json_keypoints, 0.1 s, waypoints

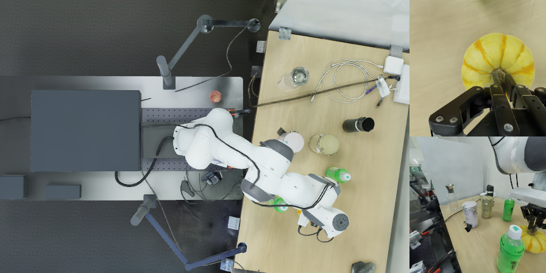R 491 -331 116, -2 -3 -100, 37 93 -4, 14. Camera -67 -12 2013, 3 1 -100, 100 0 3
{"arm": {"points": [493.5, -326.9, 235.9, 484.8, -346.4, 116.6, 497.5, -314.7, 115.3]}}

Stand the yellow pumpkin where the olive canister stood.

{"arm": {"points": [508.4, -321.8, 233.9, 505.3, -333.0, 114.1, 512.6, -314.3, 113.8]}}
